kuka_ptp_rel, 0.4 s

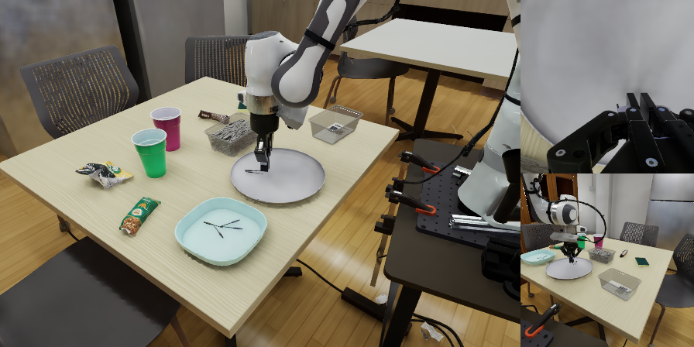R joints -7 32 11 -125 -11 154 -2, 545 49 37, -2 2 -100, -21 98 2, 10. Camera 215 790 583, 35 -74 -58, -91 -42 -1

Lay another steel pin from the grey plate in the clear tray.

PTP_REL {A1 -0.47, A2 0.10, A3 0.42, A4 0.33, A5 0.20, A6 -0.66, A7 -0.31}
GRIP(9.7)
